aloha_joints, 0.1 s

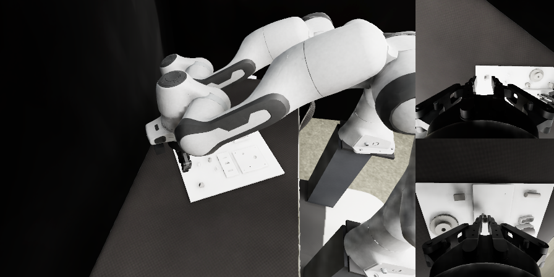R joints 25 55 -17 -68 14 104 18, 663 -83 58, -28 -6 -96, -79 -56 27, 11. L joints -15 20 11 -108 -4 127 -82, 621 207 186, -1 0 -100, 58 -81 -1, 32. Camera 407 676 890, 18 -63 -75, -96 -27 0
[-0.253, 0.341, 0.201, -1.886, -0.077, 2.211, -1.423, 0.38, 0.437, 0.959, -0.297, -1.184, 0.249, 1.812, 0.314, 0.13]

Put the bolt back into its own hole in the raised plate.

[-0.253, 0.341, 0.201, -1.886, -0.077, 2.211, -1.423, 0.38, 0.426, 1.001, -0.293, -1.123, 0.248, 1.796, 0.319, 0.00]
